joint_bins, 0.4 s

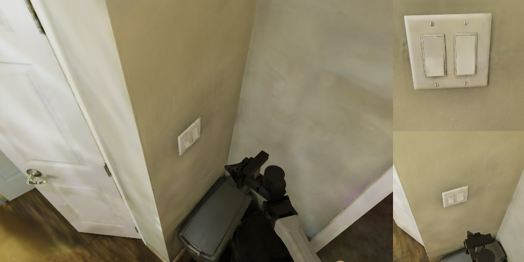R joints -7 93 80 6 -32 -3, 505 26 303, 90 42 -10, 42 -91 -1, 0. Camera 61 311 1188, 57 -22 -79, -36 -93 0

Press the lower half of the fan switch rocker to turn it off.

128 134 132 139 123 132 0
